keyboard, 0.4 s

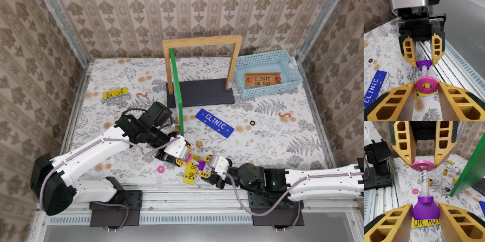R 49 790 265, -87 27 41, 40 -12 91, 33. L -9 749 283, 73 63 -27, -46 15 -88, 31. Camera 950, -3 87 49, 100 3 0

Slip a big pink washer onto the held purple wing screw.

R> x33 L> d1 x31
